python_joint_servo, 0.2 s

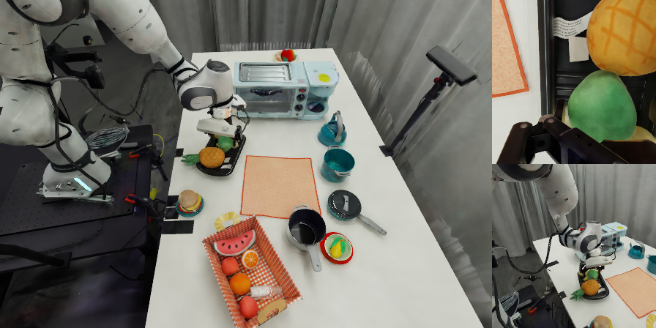R joints -2 23 8 -133 -5 155 -53, 505 63 58, -3 1 -100, -90 44 3, 89. Camera 463 -626 793, 12 60 -79, 98 -20 -1
arm.servo_j([-0.028, 0.394, 0.132, -2.328, -0.095, 2.710, -0.931])
arm.gripper.move(0.089)

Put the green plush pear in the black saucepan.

arm.servo_j([-0.019, 0.398, 0.122, -2.333, -0.114, 2.742, -0.911])
